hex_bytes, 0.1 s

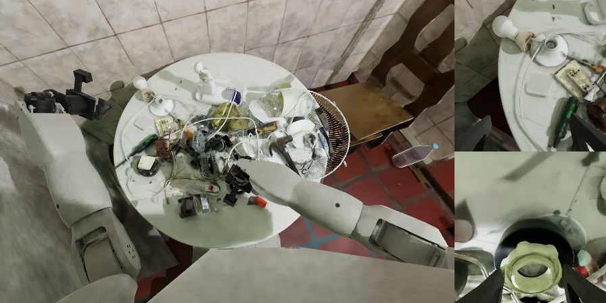R 54 871 195, 0 100 0, -88 0 47, 53. L -430 666 426, 24 79 56, 92 0 -39, 72. Base. Head 0 69. Camera 914, 0 94 35, 100 0 0

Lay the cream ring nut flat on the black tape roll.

7FB7FF80B80080080077C80080080080080080031F800800800800800
